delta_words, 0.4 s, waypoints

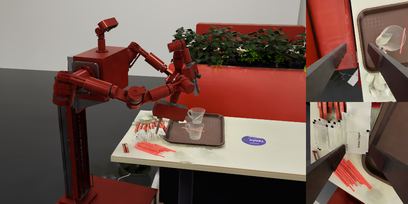R 47 775 1671, -29 95 10, 95 28 16, 52. L 262 675 2019, 30 95 -11, -33 0 -94, 47. Camera 818, 0 34 94, 100 0 0

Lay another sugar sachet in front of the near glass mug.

R right 0 tipaway 0 close 18 L right 0 close 1
